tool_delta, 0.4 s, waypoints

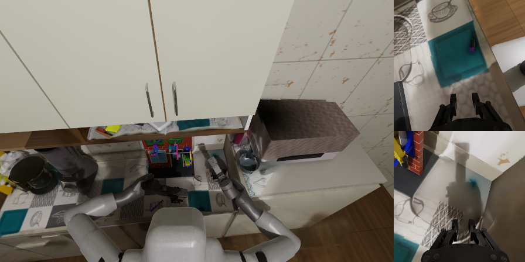R 137 1079 588, -13 64 76, 84 -34 43, 19. L -66 1156 448, 57 82 7, -17 20 -96, 28. Camera 1231, 2 77 63, 100 -2 0

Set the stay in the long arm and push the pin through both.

R500500500500500500499 L603525593473464504501
